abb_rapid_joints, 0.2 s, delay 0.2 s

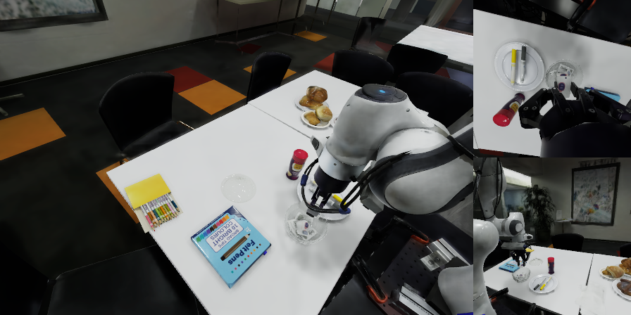R joints 35 3 -13 -158 1 161 2, 354 144 115, -1 -1 -100, -33 95 0, 39. Camera 248 528 607, 54 -46 -71, -58 -81 8
MoveAbsJ [34.9,3.0,-12.5,-158.3,1.0,161.1,1.6], vmax, fine, tool0;
g_MoveTo 38.8;

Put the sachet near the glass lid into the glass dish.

MoveAbsJ [32.4,15.2,-6.3,-156.6,9.9,172.1,-2.1], vmax, fine, tool0;
g_MoveTo 38.3;
